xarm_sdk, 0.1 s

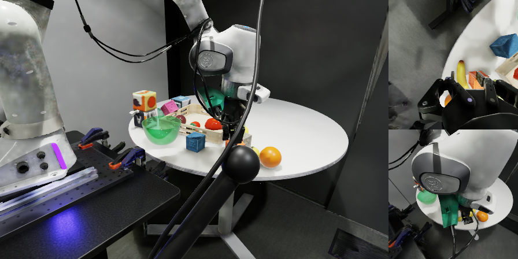R 435 -284 87, 5 13 -99, 59 80 13, 57. Camera -168 -680 437, 69 62 -39, 67 -74 0
arm.set_servo_cartesian([435.1, -284.2, 86.9, 172.5, -2.0, 143.8])
arm.set_gripper_position(579)

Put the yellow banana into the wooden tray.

arm.set_servo_cartesian([442.3, -288.3, 87.9, 172.0, -0.3, 144.2])
arm.set_gripper_position(573)
